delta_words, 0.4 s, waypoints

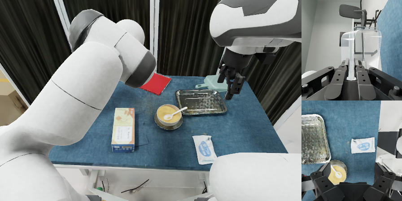R 263 393 455, 0 100 -2, -3 -2 -100, 85. L -346 559 489, -55 5 -84, 2 100 4, 10. Camera 686, 2 71 71, 100 -2 0

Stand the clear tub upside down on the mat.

L down 31 close 10
